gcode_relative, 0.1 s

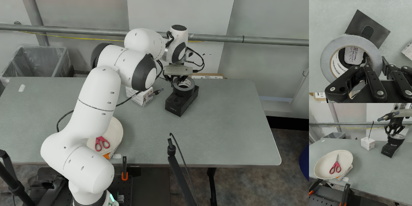R 618 -353 142, -1 0 -100, 6 100 0, 22. Camera -421 -234 1116, 68 -1 -73, -1 -100 0

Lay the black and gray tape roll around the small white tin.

G91 G1 X0.0 Y0.0 Z0.0 A0.0 B0.0 C0.0 S0.1
